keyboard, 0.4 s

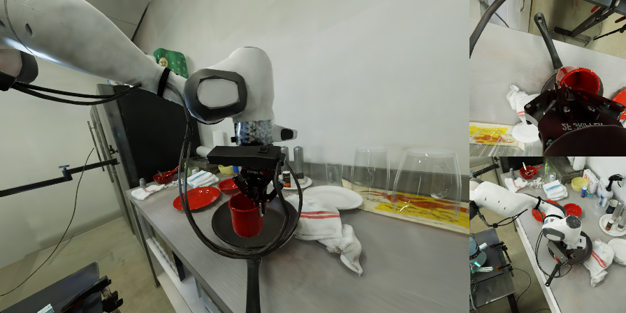R 33 215 336, -4 100 2, -86 -5 52, 6. Camera 394, -3 22 98, 99 13 0

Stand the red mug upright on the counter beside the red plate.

> a43 w38 x5
